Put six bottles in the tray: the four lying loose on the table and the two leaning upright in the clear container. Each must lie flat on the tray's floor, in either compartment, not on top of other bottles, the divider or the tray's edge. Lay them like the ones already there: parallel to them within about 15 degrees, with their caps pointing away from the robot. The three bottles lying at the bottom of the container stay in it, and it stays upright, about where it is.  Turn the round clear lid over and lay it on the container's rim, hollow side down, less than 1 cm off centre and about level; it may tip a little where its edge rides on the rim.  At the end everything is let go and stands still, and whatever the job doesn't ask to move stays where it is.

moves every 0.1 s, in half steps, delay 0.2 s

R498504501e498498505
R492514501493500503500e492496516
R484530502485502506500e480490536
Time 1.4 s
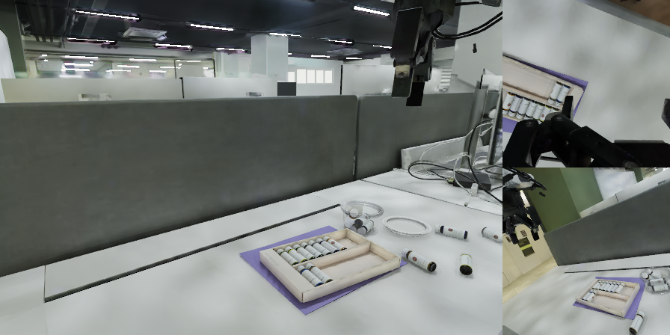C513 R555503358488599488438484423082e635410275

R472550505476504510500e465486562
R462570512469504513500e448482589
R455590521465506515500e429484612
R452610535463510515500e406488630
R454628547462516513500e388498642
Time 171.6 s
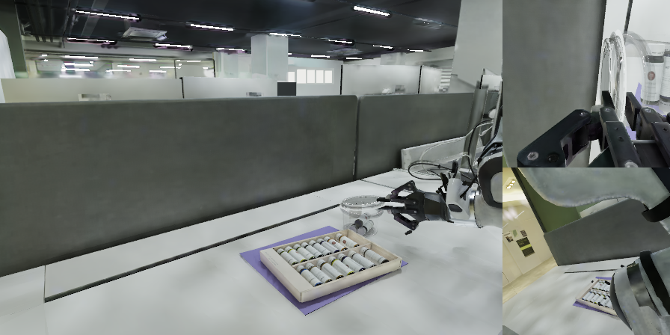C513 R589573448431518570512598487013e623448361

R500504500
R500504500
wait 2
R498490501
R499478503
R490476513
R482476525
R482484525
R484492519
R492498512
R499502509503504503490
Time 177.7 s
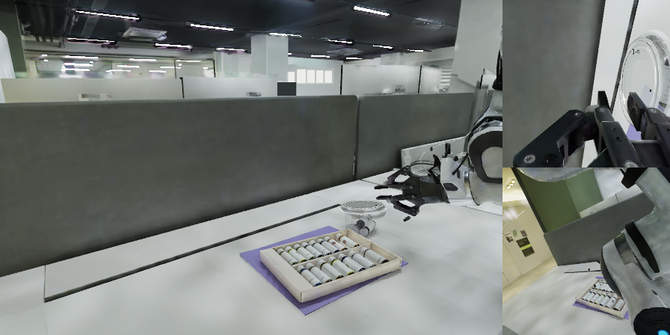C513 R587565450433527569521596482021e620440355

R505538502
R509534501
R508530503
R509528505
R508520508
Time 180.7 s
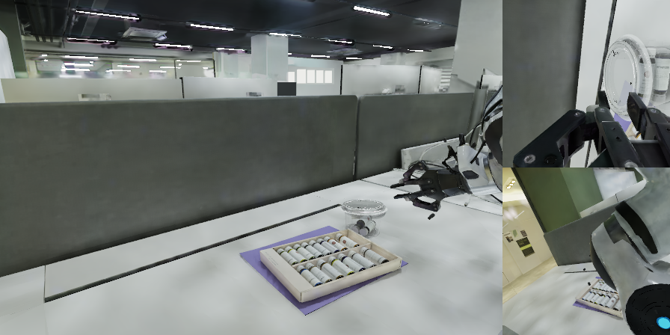C513 R596563444436539566528592473021e620432348

R498488494
R501496497
hold
R501506502
R499506503
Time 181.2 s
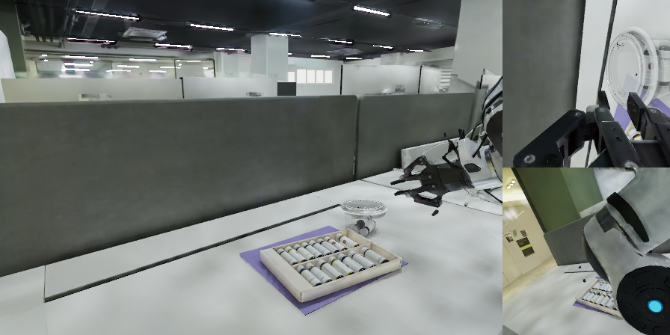C513 R596560442436541565529591471021e619429345

R499504503
R500504504
R499504503
R500504504
R500504504
R500504504
R500504504
R500504504
R500502504
R500502504
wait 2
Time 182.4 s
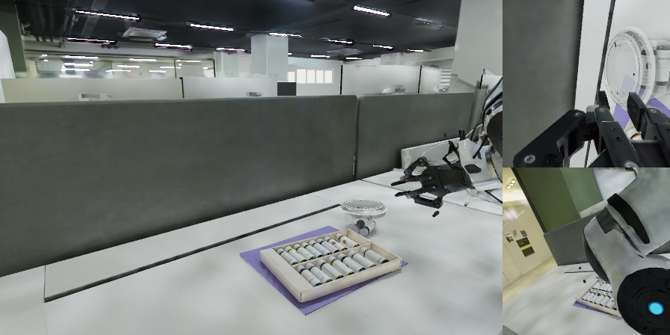C513 R596561442436541565529591471021e619429346

hold
hold
hold
hold
hold
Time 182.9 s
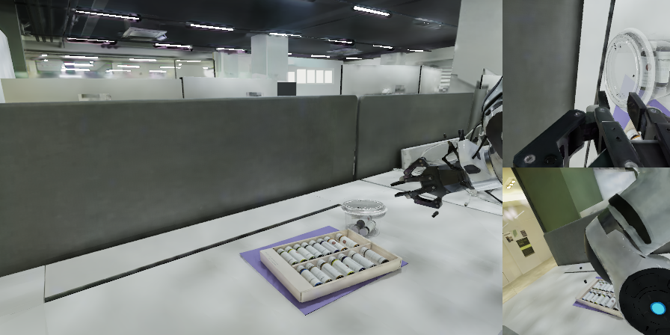C513 R596561442436541565529591471021e619430346

hold
hold
hold
hold
hold
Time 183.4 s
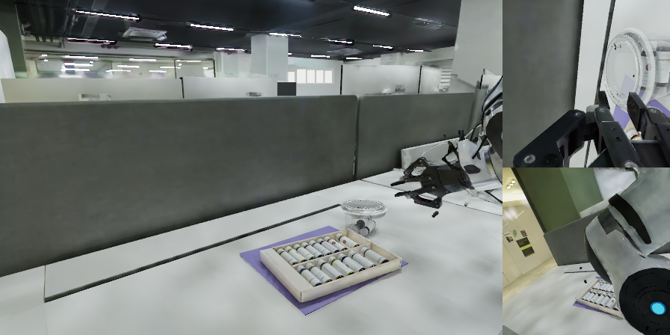C513 R596561442436541565529591471021e619430346

hold
hold
hold
hold
hold
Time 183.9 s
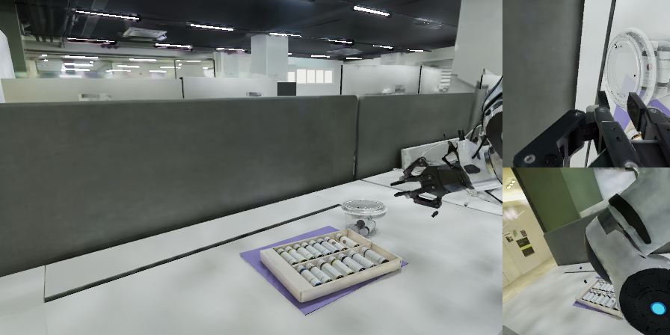C513 R596561442435541565529591471021e619430346

done
